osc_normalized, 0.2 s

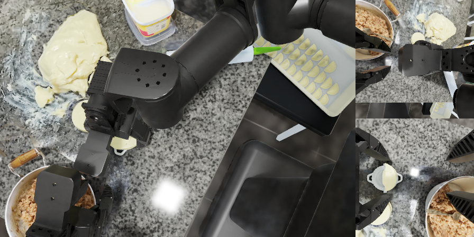R 428 25 37, -5 20 -98, 97 23 0, 85. L 399 136 143, 11 -44 -89, -97 -23 0, 35. Camera 271 44 752, 9 -17 -98, -89 -46 0

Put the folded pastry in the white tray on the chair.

[0.001, -0.003, -0.016, 0.000, 0.000, 0.000, -0.83, 0.000, 0.000, 0.000, 0.000, 0.000, 0.000, 0.23]
